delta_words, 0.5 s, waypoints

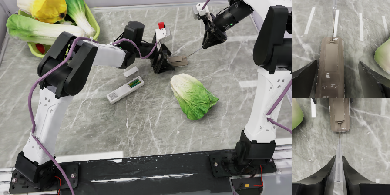R 217 613 570, -67 74 -7, -9 1 100, 14. L 99 672 545, 96 27 12, 15 -7 -99, 78. Camera 715, 0 87 49, 100 0 0

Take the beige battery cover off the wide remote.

R near 1 tipaway 0 close 14 L right 23 up 13 away 16 tipaway 3 ccw 1 tipleft 2 open 1
